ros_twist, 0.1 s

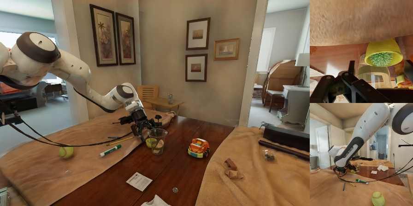R 649 116 47, -2 -67 -74, 100 -1 -2, 78. Camera 192 -445 445, 64 72 -27, 75 -66 -1

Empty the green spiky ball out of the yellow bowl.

twist: {linear: {x: 0.000, y: -0.012, z: -0.023}, angular: {x: 0.00, y: 0.00, z: 0.00}}
gripper: {position: 0.078}
